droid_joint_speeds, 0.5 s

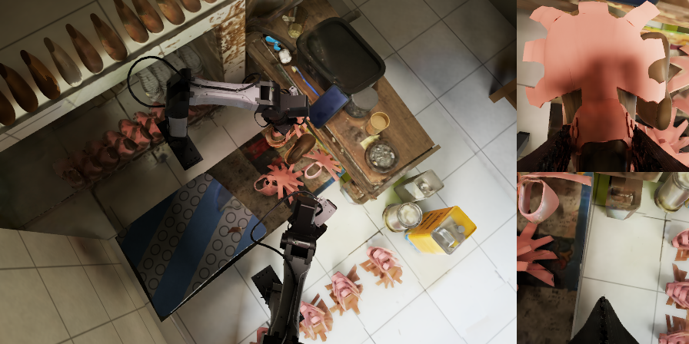R joints 44 66 57 -54 16 28, 227 -172 179, 50 11 -86, 21 -98 0, 0. L joints -33 101 89 -65 -5 -48, 323 138 157, 22 -4 -97, 25 -96 10, 44. Camera 16 -180 1311, 13 19 -97, 84 -54 0

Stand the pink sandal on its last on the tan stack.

[0.00, 0.00, 0.00, 0.00, 0.00, 0.00, 1.00, 0.01, -0.01, -0.15, 0.14, 0.01, 0.02, 1.00]
